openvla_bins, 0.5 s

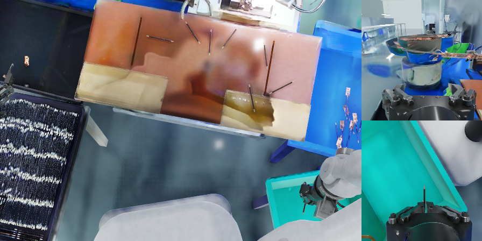R 356 233 1277, -3 37 93, -94 -33 10, 4. L -439 -131 1050, 11 -86 50, 99 11 -2, 88. Camera 1136, 0 -25 -97

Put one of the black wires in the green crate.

131 140 147 125 129 133 0 128 128 128 128 128 128 255
